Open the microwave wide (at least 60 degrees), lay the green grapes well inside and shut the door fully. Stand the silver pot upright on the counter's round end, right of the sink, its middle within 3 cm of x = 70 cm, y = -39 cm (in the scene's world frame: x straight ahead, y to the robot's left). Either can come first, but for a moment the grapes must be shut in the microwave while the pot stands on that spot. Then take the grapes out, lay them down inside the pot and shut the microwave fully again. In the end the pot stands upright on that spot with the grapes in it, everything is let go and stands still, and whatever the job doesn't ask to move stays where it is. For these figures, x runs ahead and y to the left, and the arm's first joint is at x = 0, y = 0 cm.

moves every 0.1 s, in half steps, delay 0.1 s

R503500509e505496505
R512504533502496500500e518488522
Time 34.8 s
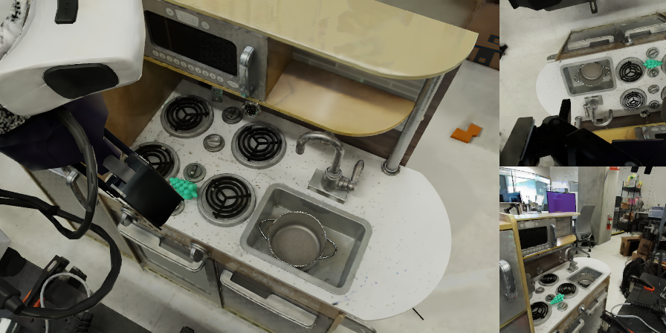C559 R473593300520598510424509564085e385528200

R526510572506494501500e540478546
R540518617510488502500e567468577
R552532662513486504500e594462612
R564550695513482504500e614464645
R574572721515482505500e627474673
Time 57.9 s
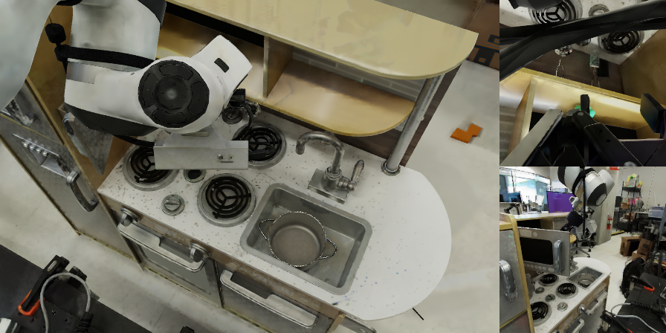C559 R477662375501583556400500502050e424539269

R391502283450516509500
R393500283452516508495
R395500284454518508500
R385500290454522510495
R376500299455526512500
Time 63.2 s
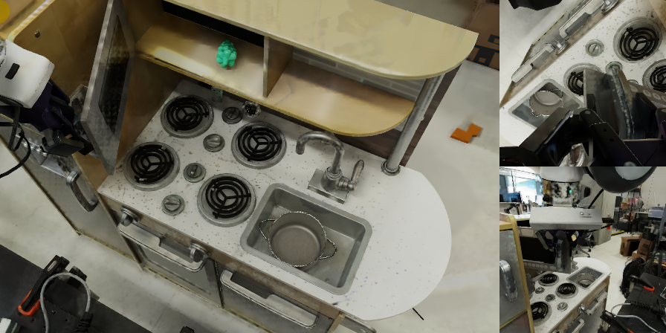C559 R436657357529595511462501592041e408528255

R623510530498466512500
R618512542498466510500
R615514549499464508500
R613514559499464504500
R614514567502464502500
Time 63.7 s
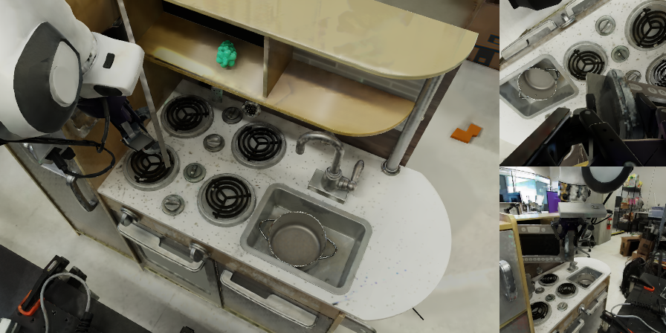C559 R460656360522597514444501583041e415530258

R612516577504464501500
R611516585504464499500
R607516595507464497500
R604516602509464497500
R598518611511464496500
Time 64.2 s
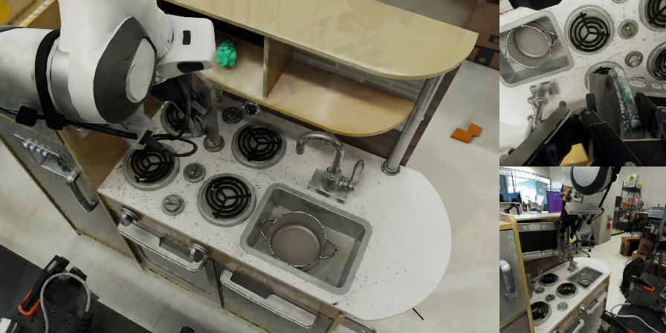C559 R480656370520596519428502569041e424536265

R594518619513464494500
R587520624515464495500
R581522626518464493500
R565520615517470495500
R551520603517476497500
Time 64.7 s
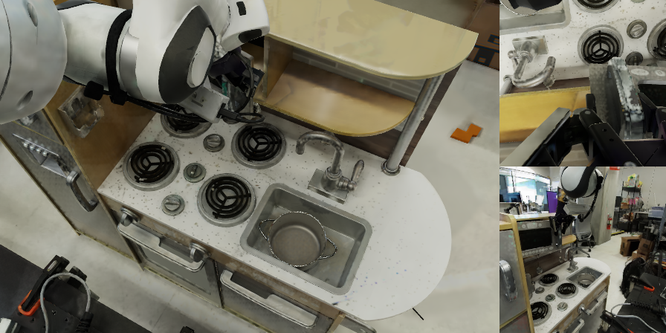C559 R495656386520593529415502553041e434545272

R531520577513484498500
R516518556510490500500
R507516538508494501500
R501514529506496501500
R500514524506496501500
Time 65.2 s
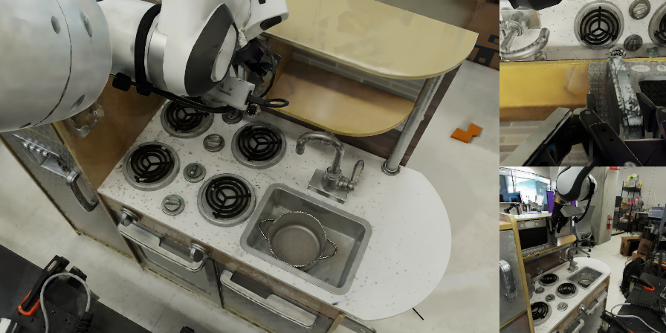C559 R499656393520592533412501548041e438551276

R500514522506496501500
R479522480
R461524434
R456534393500498502508
R455538354493498503508
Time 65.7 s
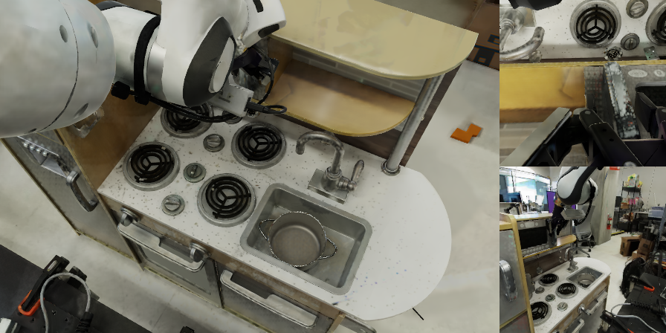C559 R497661391519591536412500547043e439551275

R484546343489496506500
R510554343484496509500
R532574370482506511495
R543596398481516513495
R540614438483530513494
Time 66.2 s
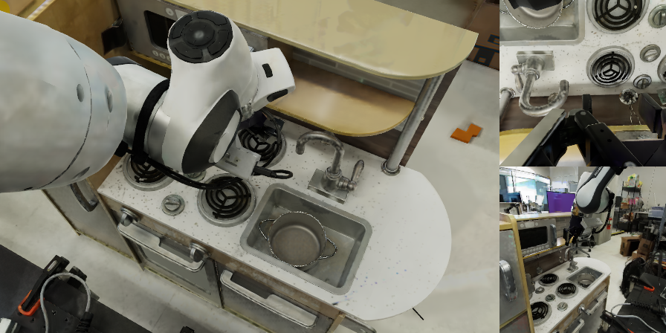C559 R501673367515595528413499548044e442549270

R536632468483538515500
R540638493483546515500
R543640508483550515500
R548640513483552513495
R552638514483554513495
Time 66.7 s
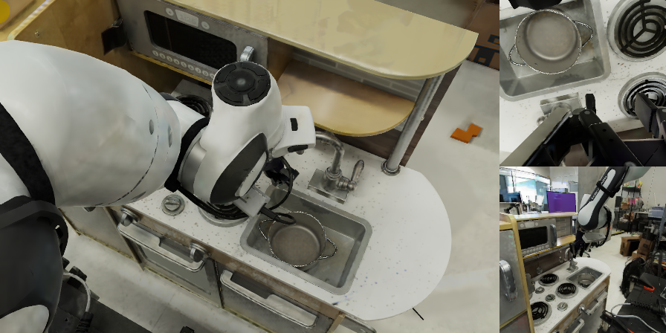C559 R508697361511598517428496569041e448562277

R554636514484552511495
R554632514484552511500
R550622513484548509500
R547612512484544507500
R538590513487536506500
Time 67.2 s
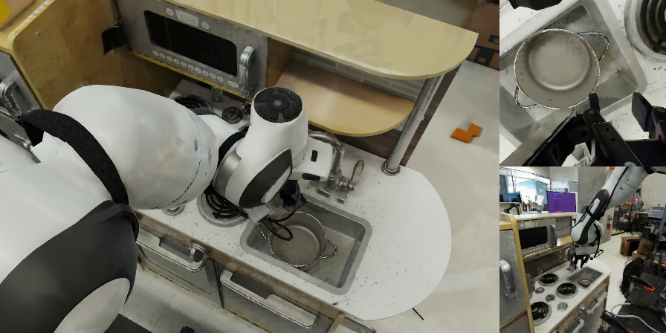C559 R516720361506600507453496588036e452583285

R532574514489528504500
R522546512491520503500
R513526508492512501500
R505510505492508499500
R502502502492506499500
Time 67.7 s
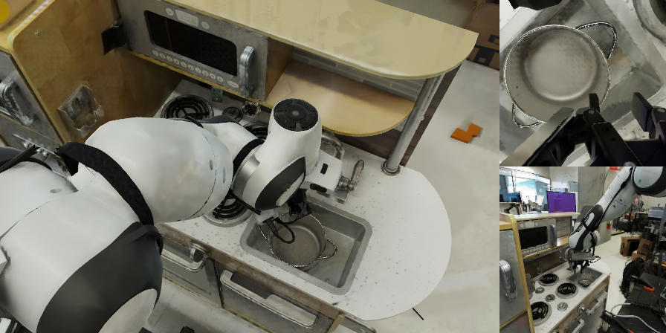C559 R521729363504600505462497593036e454596288

R498500498492504499500
R497502495492504501500
R497502495494504499500
R496504497
R499504496
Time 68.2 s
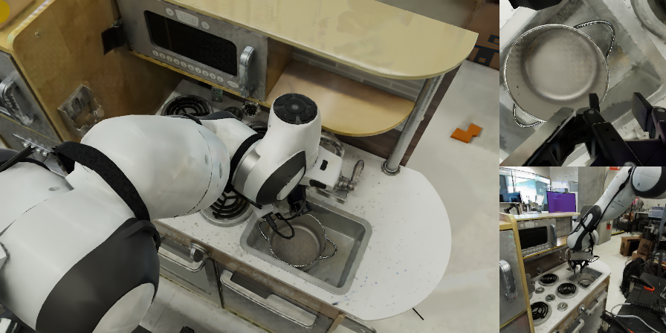C559 R520729364505600502464500593036e453597289

R499502496
hold
hold
hold
hold
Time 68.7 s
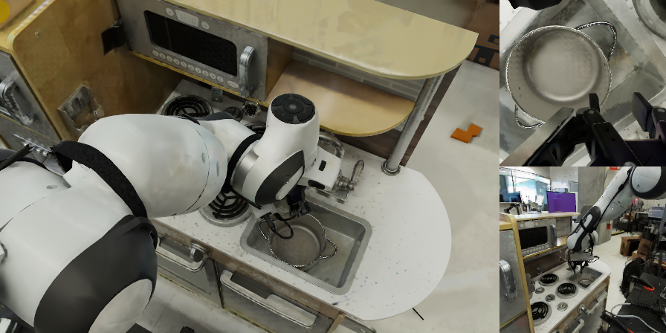C559 R520730363505600501465501594036e452599289

hold
R504512503500504502500
R507526505500510502500
R509538506500516500495
R511548506502520500495
R509554506500514498500
R507554505500508498500
R507548505
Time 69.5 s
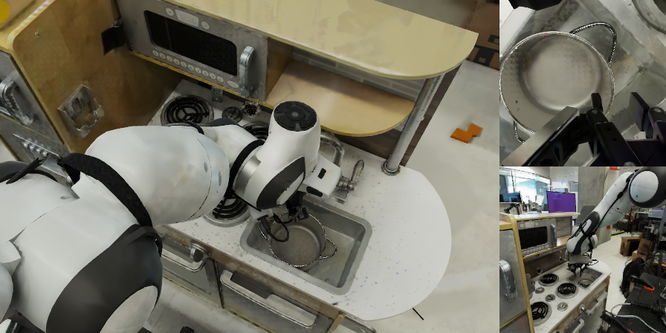C559 R521736363504600501473500596031e452605289

R505544507
R505540505
R505536505
R506532503
R506528503
